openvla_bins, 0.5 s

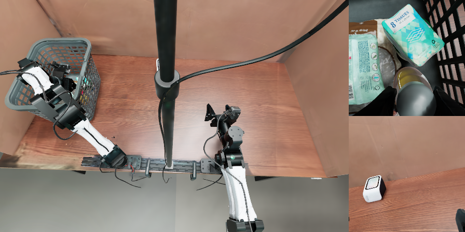R 208 -44 779, -13 -88 45, 94 3 33, 99. L -534 -157 858, 9 -7 99, 99 12 -8, 32. Camera 880, 2 -45 -89

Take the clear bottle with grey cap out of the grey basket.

128 128 128 128 128 128 255 131 121 98 129 126 131 63
